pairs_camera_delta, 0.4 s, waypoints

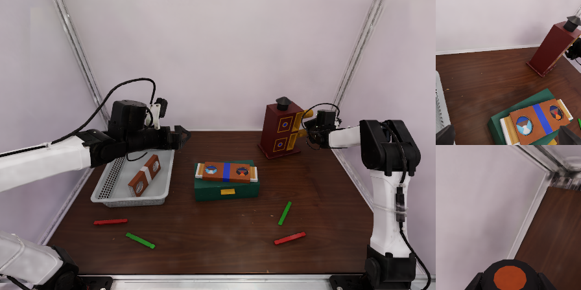R 440 -84 971, 18 -28 94, 39 90 20, 46. L -134 -33 660, 52 -15 84, 86 5 -52, 94. Camera 659, 0 -77 -63

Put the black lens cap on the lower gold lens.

R: position x=-5 y=+22 z=+22 rotation rx=-1.3 ry=+0.0 rz=+0.4 grip=-3 | L: position x=+0 y=+0 z=+0
